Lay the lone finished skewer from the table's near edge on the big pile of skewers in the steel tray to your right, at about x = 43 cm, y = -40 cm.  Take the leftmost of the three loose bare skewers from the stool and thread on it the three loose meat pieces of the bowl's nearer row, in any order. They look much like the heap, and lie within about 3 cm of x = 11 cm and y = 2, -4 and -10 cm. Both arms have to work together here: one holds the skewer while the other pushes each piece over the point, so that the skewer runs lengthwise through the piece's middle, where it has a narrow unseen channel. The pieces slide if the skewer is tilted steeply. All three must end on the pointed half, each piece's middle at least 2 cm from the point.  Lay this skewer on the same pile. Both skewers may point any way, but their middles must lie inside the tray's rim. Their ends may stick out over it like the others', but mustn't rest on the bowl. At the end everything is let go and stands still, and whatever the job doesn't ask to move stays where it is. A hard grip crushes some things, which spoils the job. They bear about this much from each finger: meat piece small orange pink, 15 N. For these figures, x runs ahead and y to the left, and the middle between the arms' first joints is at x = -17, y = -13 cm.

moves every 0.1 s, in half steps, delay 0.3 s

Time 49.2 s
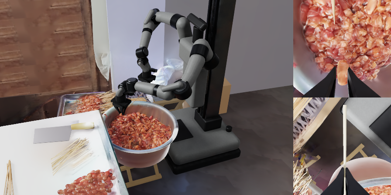C535 R504792691500600500586500450002e519692753 L467792624501600499586499448016e546721581

L497496522
L494498517
L496498511
L495498509
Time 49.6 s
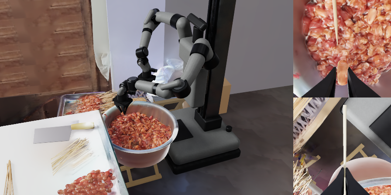C535 R504792691500600500586500450002e519692753 L468793629501600500585499447016e544720583

L496498505e494490504
L496498505e494490504
L497498503
L495498502
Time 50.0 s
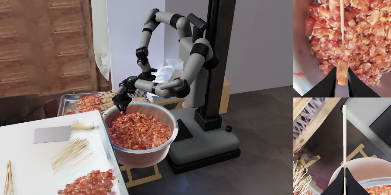C535 R504792691500600500586500450002e519692753 L468792630500600500585500447016e544720583

L497500503
hold
hold
hold
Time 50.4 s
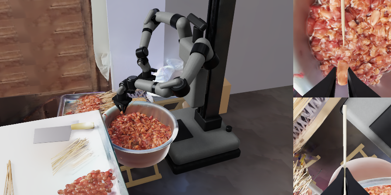C535 R504792691500600500586500450002e519692753 L467793630500600500585500447016e543719583

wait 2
L504500501
L508500501
L512502502
L513500505
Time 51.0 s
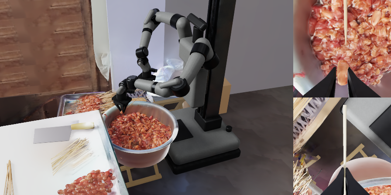C535 R504792691500600500586500450002e519692753 L467792630500600500585500448016e543719584

L509500503
L506500500498498499500
L506500502e497486501
L506500502e497488501
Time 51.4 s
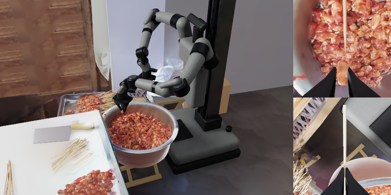C535 R504792691500600500586500450002e519692753 L468792632500600501585501447016e543718583

hold
hold
hold
L504500501
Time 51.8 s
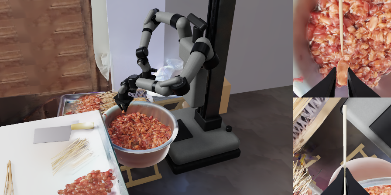C535 R504792691500600500586500450002e519692753 L470793632500600500585500448016e543717584

L503500503
L503500503
L505498504
L505498504
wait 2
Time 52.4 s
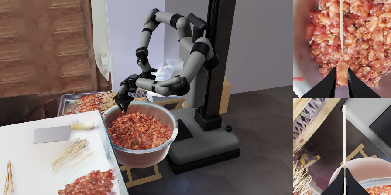C535 R504792691500600500586500450002e519692753 L469792632500600500586500448016e543717584

hold
L504500499
L504500501
L506500502
L505500504
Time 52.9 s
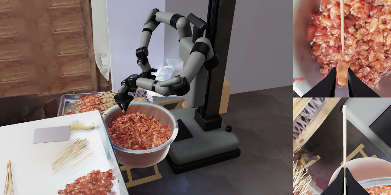C535 R504792691500600500586500450002e519692753 L470792633500600500586500448016e543717583

L504500501
hold
hold
hold
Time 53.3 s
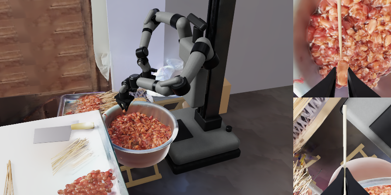C535 R504792691500600500586500450002e519692753 L471792633500600500585500448016e544717583

hold
L502500507
L503500510
L505500515
L505500515
L505500515
L506500513
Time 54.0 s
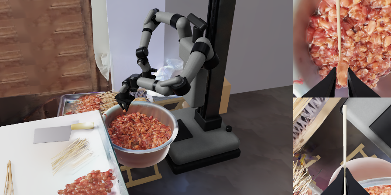C535 R504792691500600500586500450002e519692753 L471792634500600500586500449016e544717583

L507500515500500500500
L510500518
L510500518501500498500
L512500521
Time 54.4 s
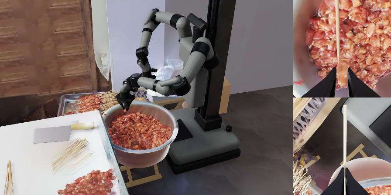C535 R504792691500600500586500450002e519692753 L472792635500600500586500450016e544717583

L512502521e494490506
L510502518e494490506
L510500520
L510502518
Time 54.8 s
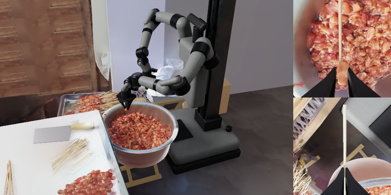C535 R504792691500600500587500450002e519692753 L474792637500600499587500450016e543717584

L512502521
L513502524
L511502517
L508502513
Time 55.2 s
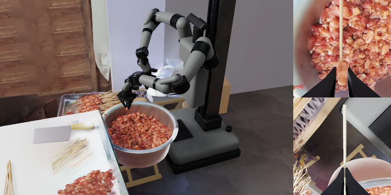C535 R504793691500600500586499450002e519692753 L474792639500600499587500451016e543715584

L506502513
L508502513
L507502511
L505502510
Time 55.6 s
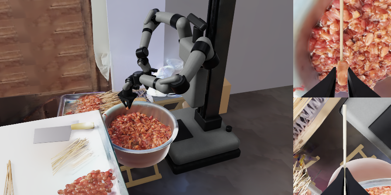C535 R504793692501600500587499450002e519692753 L475792640500600499587500451016e543715584

L506502508
L504500506
hold
hold
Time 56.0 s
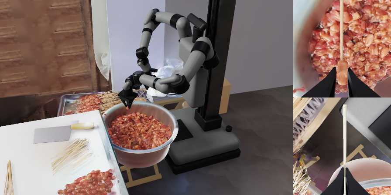C535 R504793692501600500587499450002e519692753 L475792641500600499587500450016e542715585

hold
L499500497502498501516
L499500497502498501516
L496500492508498494510
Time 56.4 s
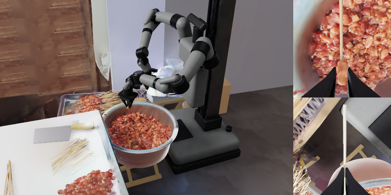C535 R504793692501600500587499450002e519692753 L476792642500600500587500450016e542716585

L493502489516500491500
L487502476522498486500
L491508465524496485500
L497510471515496488500
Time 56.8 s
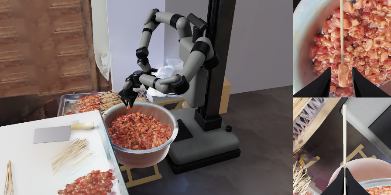C535 R504793692501600500587499450002e519692753 L476792643502600504586500449030e543716584

L501510479512498489500
L497504484515500488500
L492504480517498489500
L495506483512498491500
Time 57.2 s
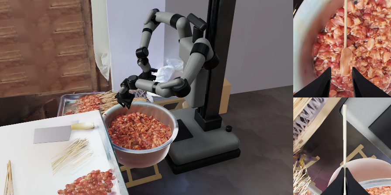C535 R504793692501600500587499450002e519692753 L474791639509598518587501450030e544719583

L500506489512500491500
L499504491514502490500e494502506
L496504486512500491500e492496506
L496502488504498495495
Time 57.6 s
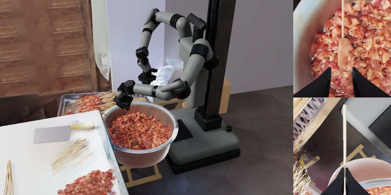C535 R504793692501600500587499450002e519692753 L472792636515595528587501450030e544721582

L495496496500500500495
L498496499500502500495
L498498495500500500495
L498498493498500499495
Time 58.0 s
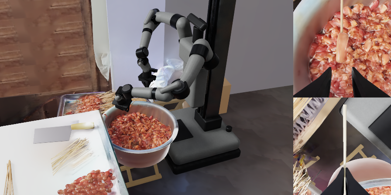C535 R504793692501600500587499450002e519692753 L472793635519592534587500451028e544722583

L500500494498500499495
L499498496500500500495
L499500497500500500495
L501500498500500500495
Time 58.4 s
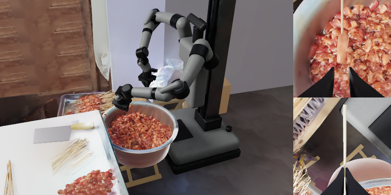C535 R504793692501600500587499450002e519692753 L472792635519592534587500450020e543722583

L501500498500500500495
hold
hold
hold
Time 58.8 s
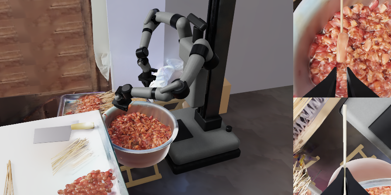C535 R504793692501600500587499450002e519692753 L472792635519592534587500450013e543722583

L502500505
L506500508
L505500510
L505500515
L504500512
L504500514e497486501
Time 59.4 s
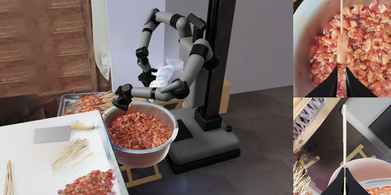C535 R504793692501600500586499450002e519692753 L472792635520592534586500450011e543722583

L507500517e497484503
L504498514
L500498511
L503498516
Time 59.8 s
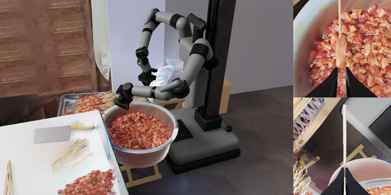C535 R504793692501600500586499450002e519692753 L474792638521592534586500449011e543721583

L503500516
L505500517
L503500516
L504500514
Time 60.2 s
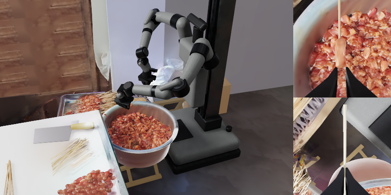C535 R504793692501600500586499450002e519692753 L475792640520592534586500449011e543719583

L504498514
L504498514
L504498514
L502500513
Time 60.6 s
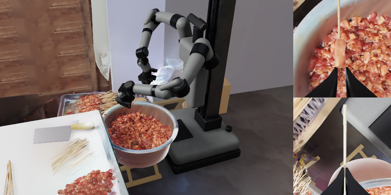C535 R504793692501600500586499450002e519692753 L477792642521592534586500449011e543719583

L504500514
L502500513
L504500514
L502500513
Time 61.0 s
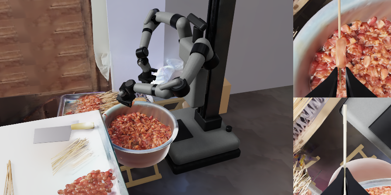C535 R504793692501600500586499450002e519692753 L478792645521592534586500449011e543719583

L504498514
L499498508
L497498503
L497500501
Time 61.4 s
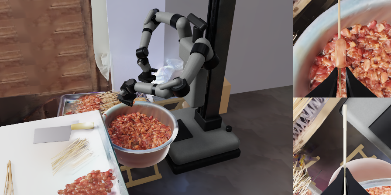C535 R504793692501600500586499450002e519692753 L479792647521592534586500449011e543719584

L497500503
L497500503
hold
hold
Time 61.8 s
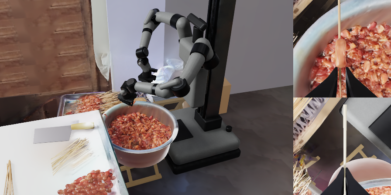C535 R504793692501600500586499450002e519692753 L479792648520592534586500449011e543719584

hold
hold
L504468482495502502529
L511438463492502504529
L530450456487506508518
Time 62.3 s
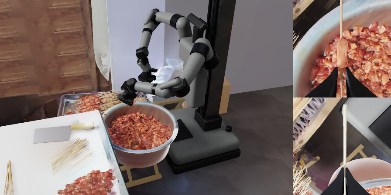C535 R504793692501600500586499450002e519692753 L479792648520592534586500449011e544718583

L553484453482506510500
L566508462482508510500
L562522467482498509500
L552524467480488510500e543488479
